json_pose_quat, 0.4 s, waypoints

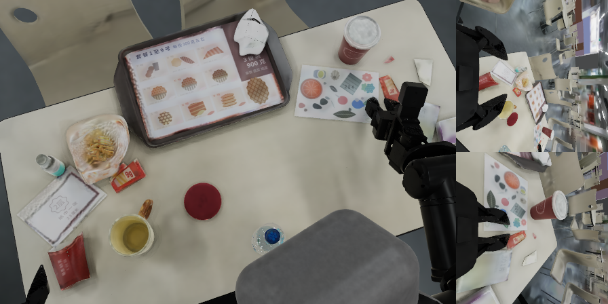R 439 -414 27, 66 -26 -71, -37 -93 -1, 25. L 275 448 256, 77 -30 -56, -39 -92 -3, 92. Camera 153 75 1140, 23 -7 -97, -28 -96 0
{"right": {"position": [0.439, -0.414, 0.027], "rotation": [0.068, 0.907, -0.175, 0.378], "gripper": 0.025}, "left": {"position": [0.275, 0.448, 0.256], "rotation": [0.079, 0.865, -0.181, 0.460], "gripper": 0.092}}

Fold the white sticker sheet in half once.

{"right": {"position": [0.439, -0.413, 0.015], "rotation": [0.069, 0.907, -0.175, 0.377], "gripper": 0.024}}
